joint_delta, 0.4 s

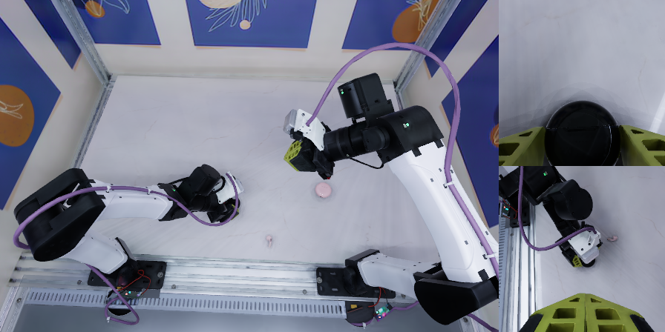R joints 24 70 85 -73 -40 -43, 192 -104 315, 10 76 -64, 99 -16 -4, 0. L joints -47 87 30 6 9 12, 213 40 18, 31 -55 -78, -88 -48 0, 50. Camera -132 -38 836, 50 3 -86, 4 -100 -1

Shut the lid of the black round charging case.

R501501497500501500500 L496510487541496511495
